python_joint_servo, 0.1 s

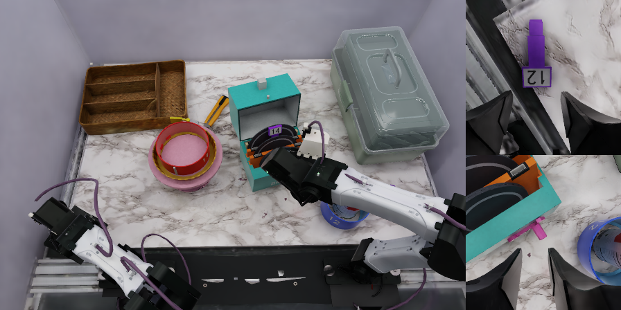R joints 55 75 57 -50 47 60, 236 -143 148, 73 -21 -64, -26 -97 3, 29. L joints 55 39 23 -43 -3 -6, 83 443 48, 24 46 -86, 89 -45 0, 55. Camera -156 38 956, 48 0 -88, -1 -100 -1
right.servo_j([0.959, 1.310, 0.992, -0.877, 0.824, 1.047])
right.gripper.move(0.029)
left.servo_j([0.968, 0.685, 0.401, -0.744, -0.051, -0.111])
left.gripper.move(0.055)

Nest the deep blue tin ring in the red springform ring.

right.servo_j([0.923, 1.135, 0.773, -0.929, 0.993, 1.231])
right.gripper.move(0.030)
left.gripper.move(0.056)
